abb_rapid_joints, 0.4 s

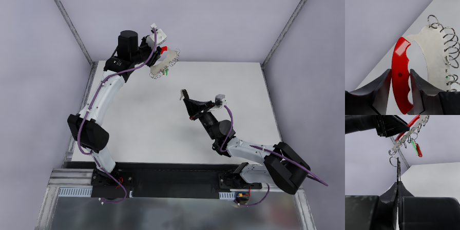R joints 45 72 24 69 10 28, 278 -41 281, 76 54 36, 64 -59 -49, 1. L joints -20 101 108 -25 18 26, 480 95 351, 74 -59 -32, -67 -66 -33, 29. Camera -165 4 955, 48 2 -88, 2 -100 -1
T_ROB_R: MoveAbsJ [45.1,71.9,23.8,69.3,9.7,28.2], vmax, fine, tool0;
T_ROB_R: g_MoveTo 1.3;
T_ROB_L: MoveAbsJ [-20.5,101.1,107.5,-25.4,18.2,25.9], vmax, fine, tool0;
T_ROB_L: g_MoveTo 29.0;

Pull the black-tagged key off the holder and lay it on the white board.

T_ROB_R: MoveAbsJ [45.8,71.6,22.1,67.4,10.4,28.4], vmax, fine, tool0;
T_ROB_R: g_MoveTo 0.0;
T_ROB_L: MoveAbsJ [-20.5,101.5,108.2,-26.6,18.6,25.1], vmax, fine, tool0;
T_ROB_L: g_MoveTo 0.0;
